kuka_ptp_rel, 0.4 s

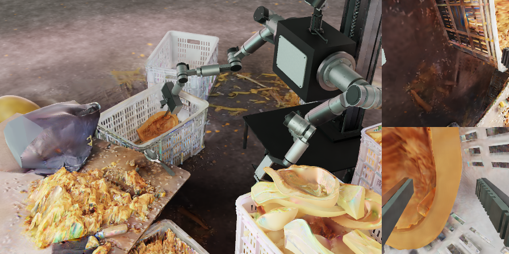R joints 121 -60 -95 -51 2 65 -17, 440 -673 161, 22 -47 -86, 11 -86 50, 49. L joints -107 -127 76 -140 33 110 -50, 394 404 418, 53 1 -85, 85 -2 53, 92. Camera 1018 1494 1583, -27 -78 -56, -95 32 0

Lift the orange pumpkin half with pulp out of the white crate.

R: PTP_REL {A1 3.93, A2 -0.48, A3 -0.82, A4 12.78, A5 -0.36, A6 -9.28, A7 -1.09}
R: GRIP(48.0)
